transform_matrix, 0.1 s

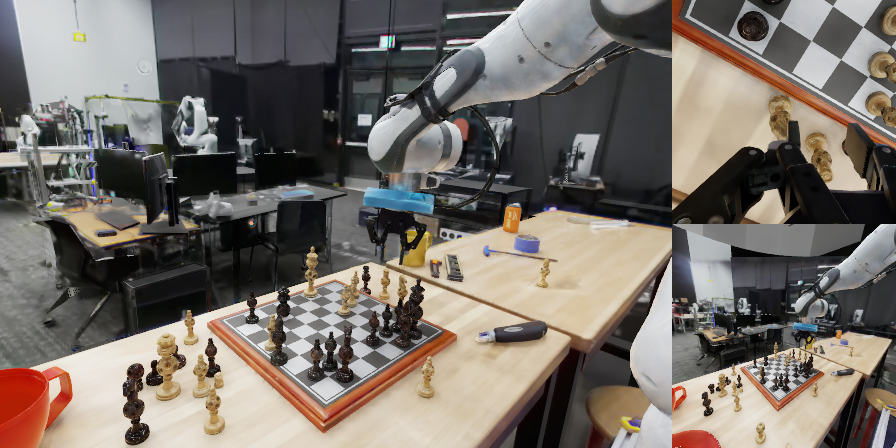R 535 -167 140, 5 -2 -100, 86 50 3, 36. Camera 38 477 419, 71 -66 -25, -67 -74 4
matrix: -0.502 0.864 0.046 0.535 0.864 0.503 -0.017 -0.167 -0.038 0.031 -0.999 0.140; gripper: 0.036

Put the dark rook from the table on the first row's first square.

matrix: -0.503 0.864 0.009 0.582 0.864 0.503 -0.006 -0.183 -0.010 0.005 -1.000 0.128
